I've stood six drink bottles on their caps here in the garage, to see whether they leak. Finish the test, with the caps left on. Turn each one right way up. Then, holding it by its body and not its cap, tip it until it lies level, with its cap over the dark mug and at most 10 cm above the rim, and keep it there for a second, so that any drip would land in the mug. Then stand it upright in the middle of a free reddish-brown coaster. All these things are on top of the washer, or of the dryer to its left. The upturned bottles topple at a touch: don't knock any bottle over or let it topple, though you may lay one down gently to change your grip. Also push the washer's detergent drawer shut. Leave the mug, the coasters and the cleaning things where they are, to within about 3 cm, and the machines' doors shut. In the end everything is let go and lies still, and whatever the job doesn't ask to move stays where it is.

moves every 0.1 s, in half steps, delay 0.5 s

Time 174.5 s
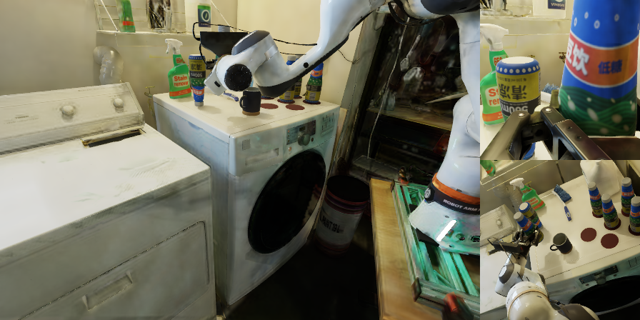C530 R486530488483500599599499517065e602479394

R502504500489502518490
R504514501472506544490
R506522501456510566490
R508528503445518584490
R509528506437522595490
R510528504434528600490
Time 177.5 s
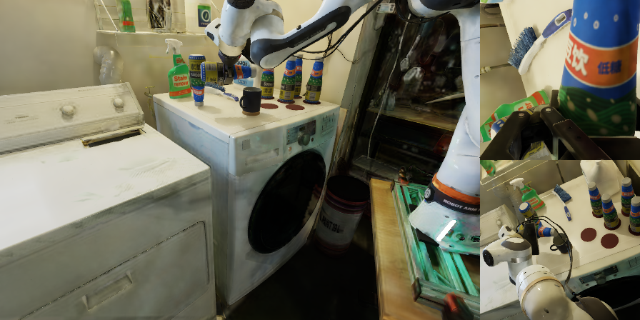C530 R486542489485566574515576436065e608477402

hold
R509492506487512518490
R520486512474526534490
R539472523454546557490
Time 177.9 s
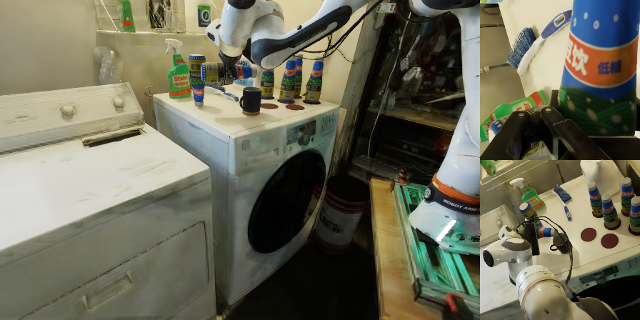C530 R487543489485566574516575436065e608477402

R554462530440562575490
R560458531431570583490
R564458529428574585490
R561468523427576581490
R556478518426574576490
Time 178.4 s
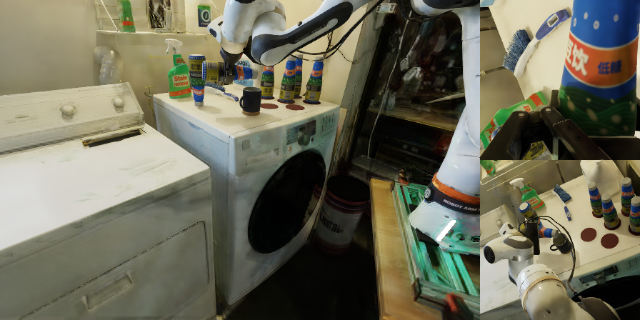C530 R488542490483571569505570429065e610476402

R550486515425574572490
R546492516423572570490
R544494518423572568490
R542496517423572568490
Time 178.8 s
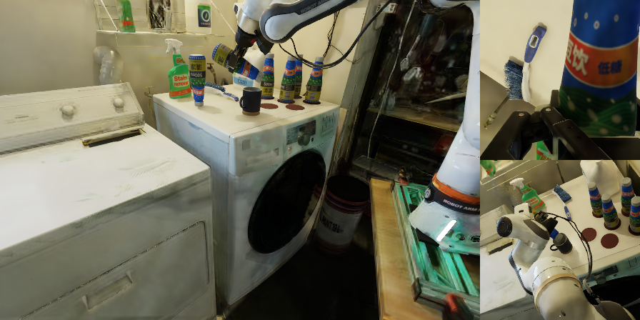C530 R496534497471582548457534416066e618472404

R542498517422570566490
R540498515422568564490
R538498515420566563490
R536498514418564563490
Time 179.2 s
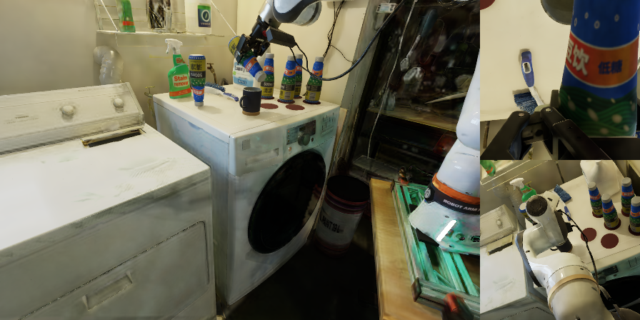C530 R505530502452582529426480435066e625469404

R534498516418562563490
R532500516416560565490
R530500515413556568490
R528500513411554570490
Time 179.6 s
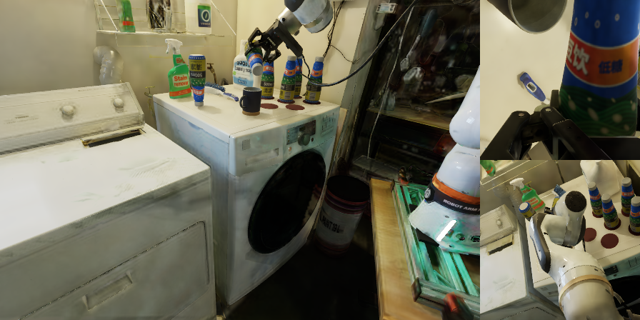C530 R513529508432571519427435479066e630468403

R526502513408550573490
R524500514406548575490
R524506516405546579490
R523512518404544583490
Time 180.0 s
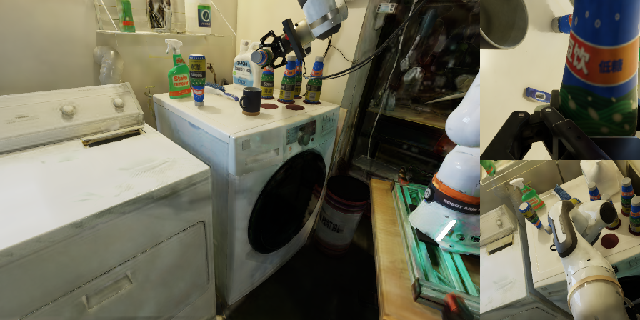C530 R521530514417552521455416529066e633467403

R521530520406540583490
R519546521408536584490
R513570520422526574490
R504588521434520564490
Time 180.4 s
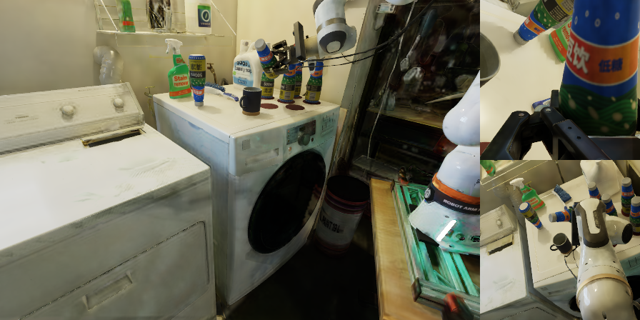C530 R527533518409529530500429571066e635467404

R493584515463506540490
R484572509484498520490
R480546509496494511490
R478524508501494508490
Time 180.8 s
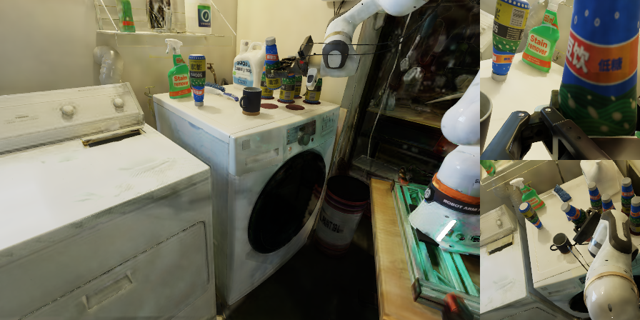C530 R533540520411509544540473588066e635467406

R479510506501494508490
R477504506501494508490
R477502506501496508490
R477502506501496506490
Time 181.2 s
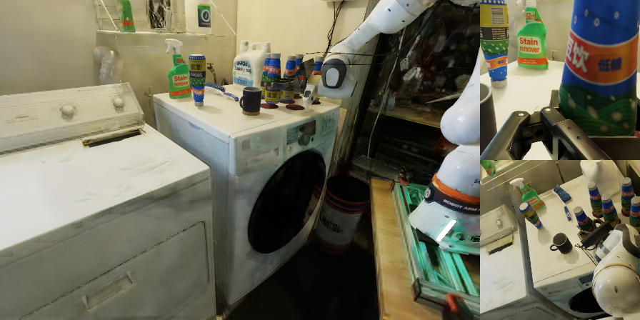C530 R535554521413504549549497587066e634471413

R479502506501496506490
R479502506499496506490
R479502506499496508490
R479502506499496508490
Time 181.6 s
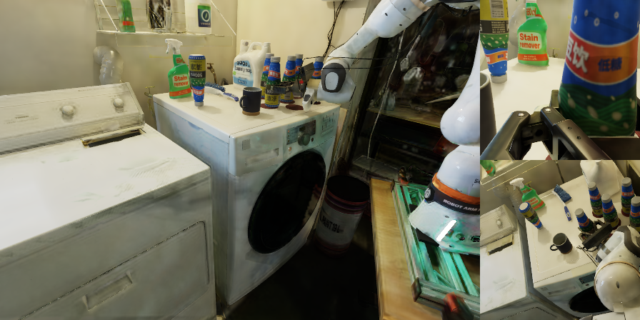C530 R535557521412503548548497588066e634472415

R479502506499496506490
R481504507
R485504504
R490504500
R496504497
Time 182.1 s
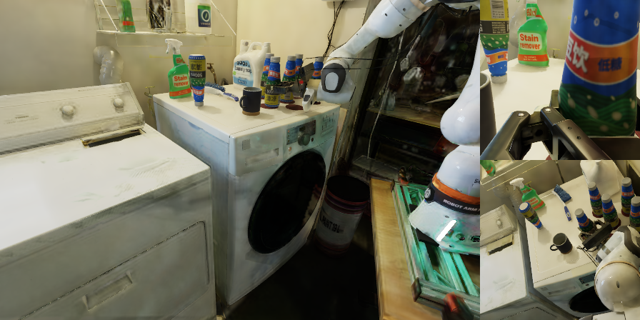C530 R535557521412502548548497588066e634472416

R499506496
R501506496
R501506496
R501504496498498500523
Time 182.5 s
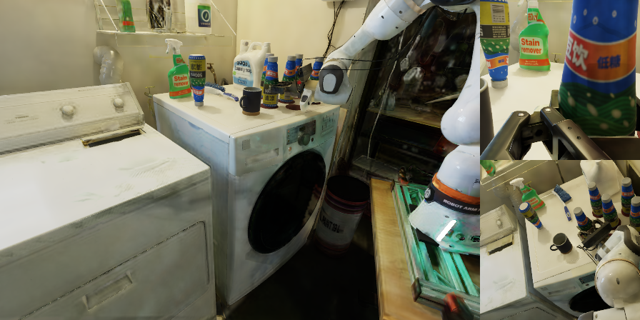C530 R532556522412500547547498588066e633473417

R501504496498498500523
R514498490498500500523
R529490485502500500515
R564476472504500501506
R595462457
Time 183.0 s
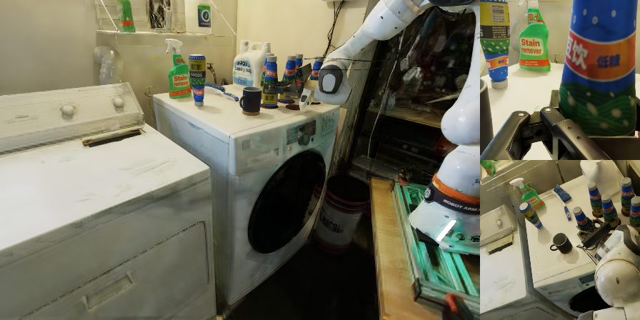C530 R532556522412500547547498588066e633474418

R608446429513494486500
R611434408519486473500
R577422394529476452500
R548418388533468437500
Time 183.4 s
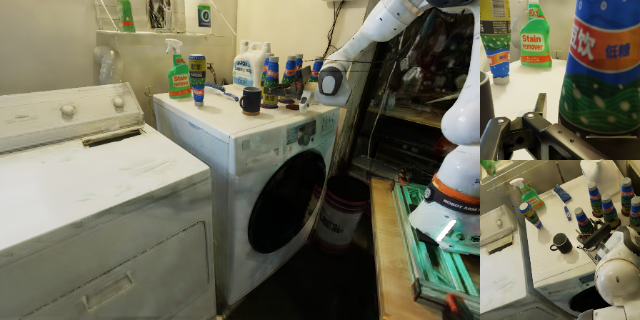C530 R532559521412501547547499588088e633474418

R510420394539464428500
R486424402542460422500
R462434414542460422500
R447442432542460424500
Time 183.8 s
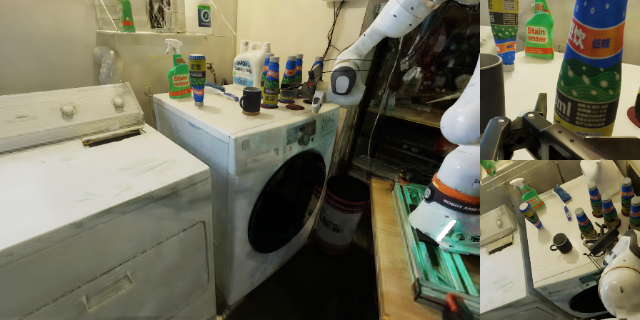C530 R544558515410506543542491590088e636469410

R436450457541464430500
R431460474540468436500
R431468490538472442500
R429474500537474448500
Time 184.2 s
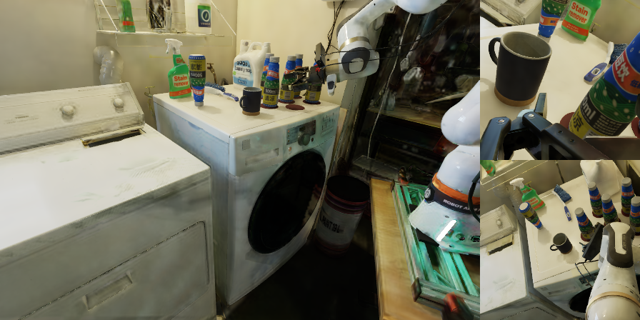C530 R545549502410533527515465592088e640463394

R427478510539476452500
R424482515538476456500
R424484517537478460500
R422484517537478462500
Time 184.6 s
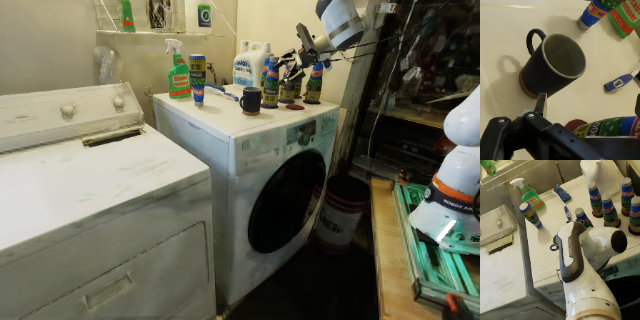C530 R535543494423561519480449583088e639462387

R422486517541478462500
R422484517543478463500
R418486516545478463500
R418486516547478463500
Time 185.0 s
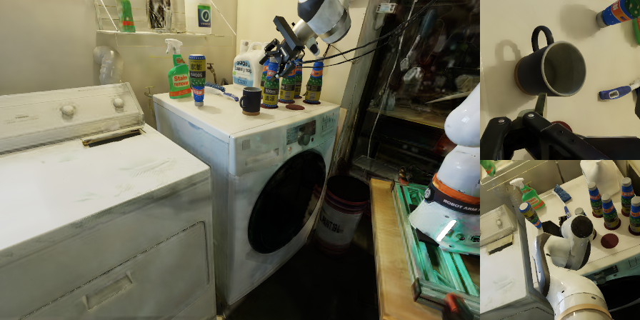C530 R525540493439576523455443569088e636463390

R418490518552478460500
R417492520556480459500
R413494523562480458500
R408494525568482457500
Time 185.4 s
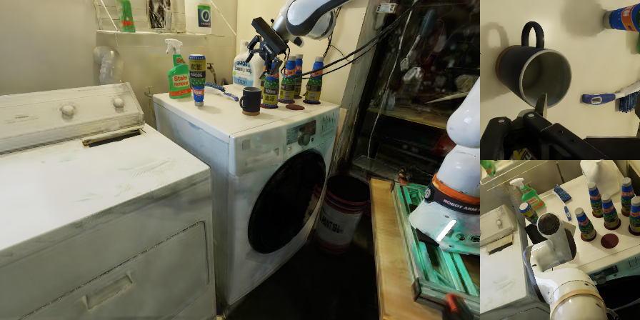C530 R513539494452581533436442550088e631465397

R406496526574484458500
R402498528578486459500
R402498528580488461500
R402498530583488464500
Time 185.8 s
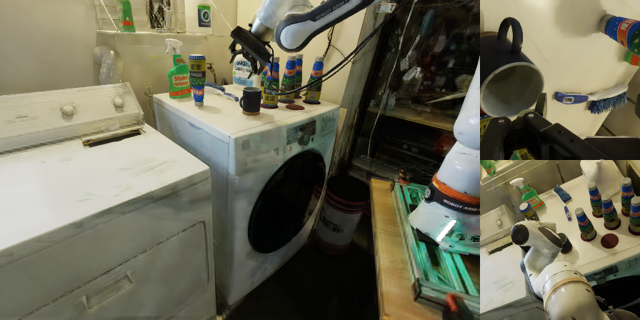C530 R500539494463578550420446526088e623469402

R404498528585490468500
R408498529584492470500
R416498526582494472500
R423494525580496473500
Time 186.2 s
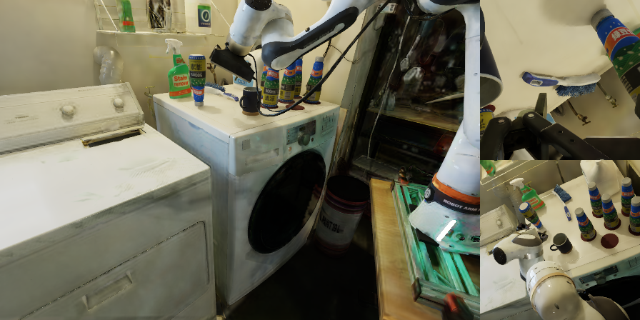C530 R485541493472562573408460499088e611477404

R441488524564498481500
R457484523551500486500
R477476525532502491500
R491468527519502495500
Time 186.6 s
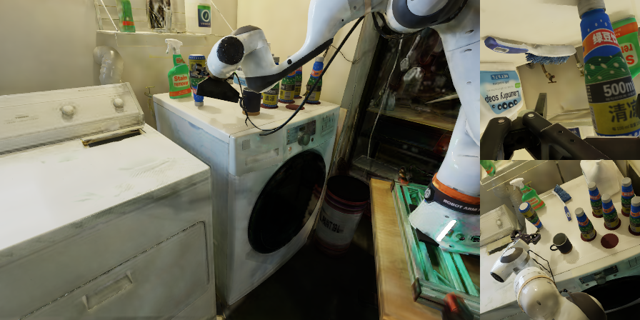C530 R471545493474532591404481479088e597487403

R501466527511502498500
R508466524509504497500
R510470522507504497500
R511476520505504497500
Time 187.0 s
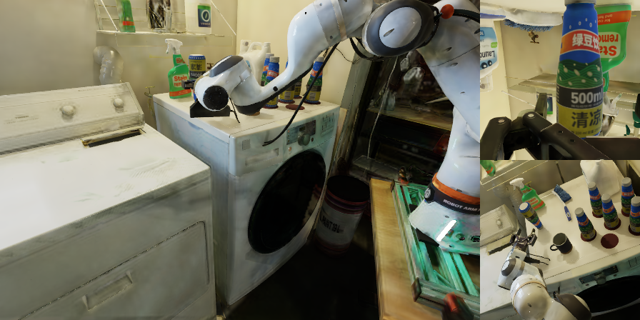C530 R461548492473506596404498473088e586499401

R509480516505502497500
R508488512
R507494507
R506498503
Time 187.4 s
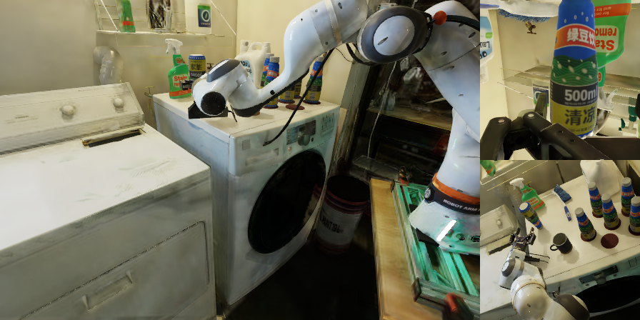C530 R460547493473502596404499473088e584502400

R504498501
hold
hold
hold
